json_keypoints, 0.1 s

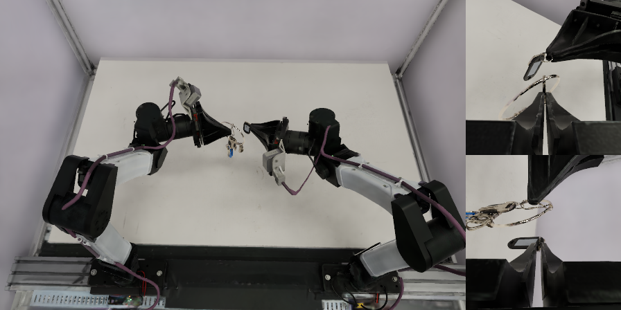R 331 -20 217, 23 96 -18, 34 9 94, 2. L 332 53 213, 26 -96 -2, -90 -25 36, 2. Camera -171 21 956, 50 1 -87, 2 -100 0
{"right": {"points": [303.9, -135.0, 238.8, 327.7, -21.2, 207.4, 335.0, -19.2, 227.5]}, "left": {"points": [300.5, 168.4, 215.1, 322.3, 49.9, 216.8, 341.8, 55.4, 208.9]}}

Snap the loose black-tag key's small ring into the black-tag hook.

{"right": {"points": [303.9, -135.0, 238.9, 328.0, -21.1, 208.1, 334.8, -19.2, 226.8]}, "left": {"points": [300.3, 168.4, 214.9, 322.8, 50.2, 216.3, 340.7, 55.2, 209.0]}}
